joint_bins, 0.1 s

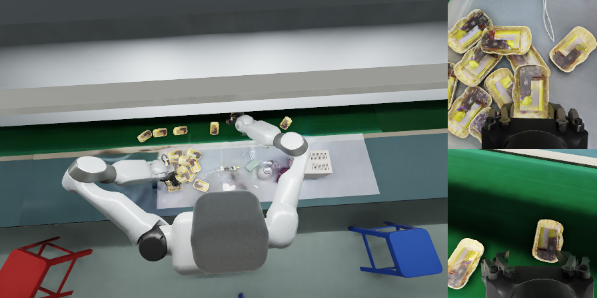R joints 22 64 -94 64 120 -18 19, 709 -124 61, 53 16 -83, 29 -96 0, 80. L joints 129 45 -45 -113 -73 20 4, 315 243 55, 4 -21 -98, -93 -36 4, 58. Camera 53 -32 1374, 32 -1 -95, -6 -100 -1

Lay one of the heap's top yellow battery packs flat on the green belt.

133 125 125 135 121 125 121 230 128 132 124 130 125 128 131 115
